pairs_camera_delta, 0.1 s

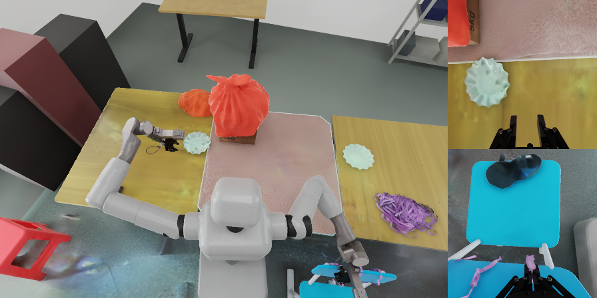R 581 661 1102, 6 83 56, -99 -1 12, 2. L -258 -13 1210, 41 34 84, -11 94 -33, 28. Camera 1307, -2 -51 -86

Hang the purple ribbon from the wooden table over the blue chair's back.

R: position x=+0 y=+0 z=+0 rotation rx=+0.1 ry=+0.0 rz=+0.0 grip=+27 | L: position x=+0 y=+0 z=+0 grip=+1
